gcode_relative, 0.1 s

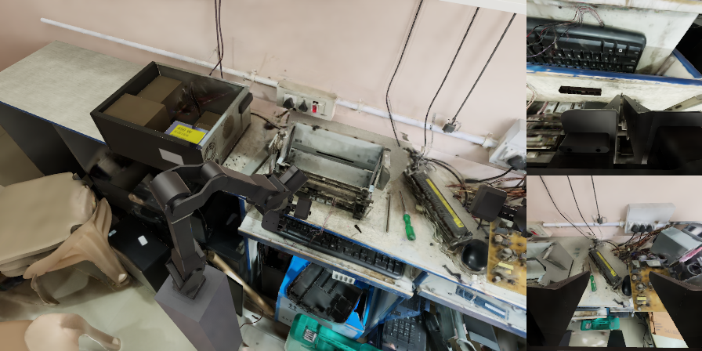R 349 -313 297, 77 0 -63, -1 -100 -2, 86. L 334 187 28, 53 5 -84, -9 100 1, 2. Camera -191 -3 844, 57 27 -78, 43 -90 -1

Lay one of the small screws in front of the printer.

T2 G91 G1 X0.5 Y0.9 Z0.5 A0.1 B0.0 C0.3 S0.0
